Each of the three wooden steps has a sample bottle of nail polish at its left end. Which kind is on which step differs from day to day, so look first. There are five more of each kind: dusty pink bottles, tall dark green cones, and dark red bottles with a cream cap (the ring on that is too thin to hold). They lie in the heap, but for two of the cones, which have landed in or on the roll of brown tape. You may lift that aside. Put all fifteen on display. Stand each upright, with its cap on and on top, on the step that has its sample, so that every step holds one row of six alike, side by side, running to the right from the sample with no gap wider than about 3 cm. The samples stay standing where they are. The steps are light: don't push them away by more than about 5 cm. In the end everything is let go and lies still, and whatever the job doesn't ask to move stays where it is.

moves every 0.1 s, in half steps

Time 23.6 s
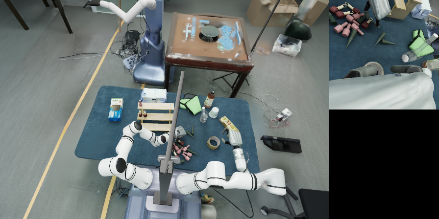C558 R604777373449575542516460590026e625704285 L533828389492599490563513576023e458728363

L496528496
L498518496
L498510502502500500475
L498508502502500500475
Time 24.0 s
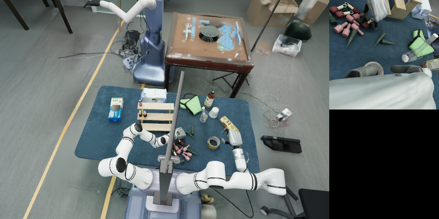C558 R604777373449575542516460590026e625704285 L533831388492599490564513576011e458732361

L498506502500500500494
L498504500500500500494
L496504500500500500494
L496504498
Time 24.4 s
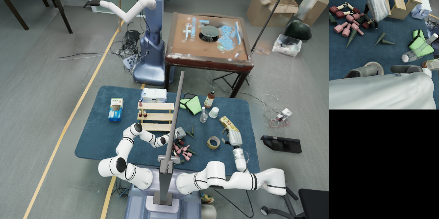C558 R604777373449575542516460590026e625704285 L533831389493599491564512576011e458732361

L496504498
L496504498
L498504498
L498504498
L498504498
L498504498
L500492500
L502478500
L483450519508508501494
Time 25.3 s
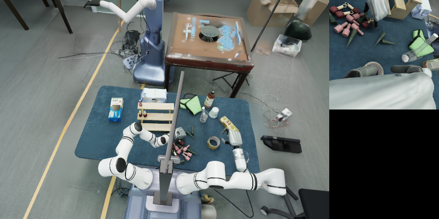C558 R604777373449575542516460590026e625704285 L533828388492599491565512575011e456729362

L461430535516518499494
L429426563532528502494
L413428570544538505494
L402432571553534510494
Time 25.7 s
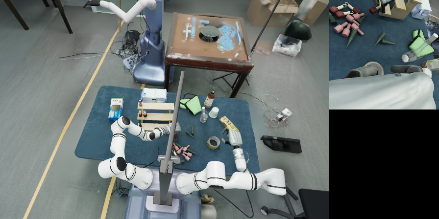C558 R604777373449575542516460590026e625704285 L519814399490598516579498561011e440721366

L403432569557528510494
L407432563563520513494
L405430565569516517494
L414434556568508523494
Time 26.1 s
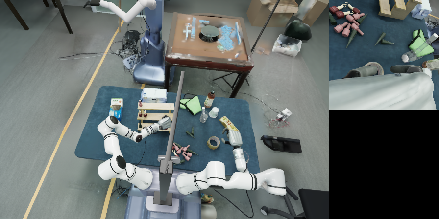C558 R604777373449575542516460590026e625704285 L500800412484578560588484544011e425718364

L415434558572500528494
L426444551568492533494
L432454547565486539494
L445472544557478544494
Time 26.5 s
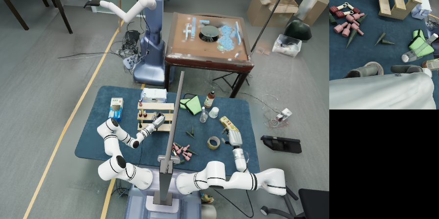C558 R604777373449575542516460590026e625704285 L485789423464533587590489542011e426724363

L449484542553472548494
L466506531535478537494
L476522522524482528494
L489522511511490515494
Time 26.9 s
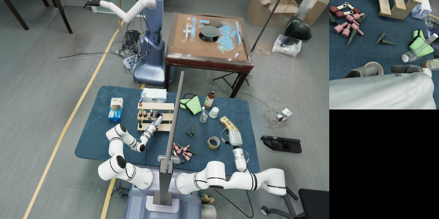C558 R604777373449575542516460590026e625704285 L478791429447501585585500553011e434735361

L500518502
L500504502
hold
hold
